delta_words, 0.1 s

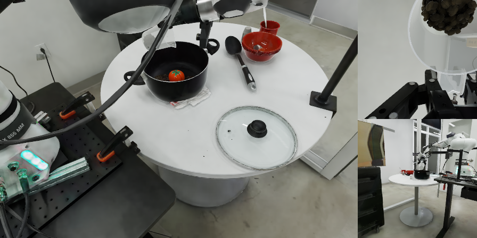R -101 321 695, -93 30 23, -22 7 -97, 26. Camera 582, -3 76 65, 100 4 0

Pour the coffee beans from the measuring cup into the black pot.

R right 21 up 2 near 5 tipnear 1 cw 2 tipleft 11 close 26
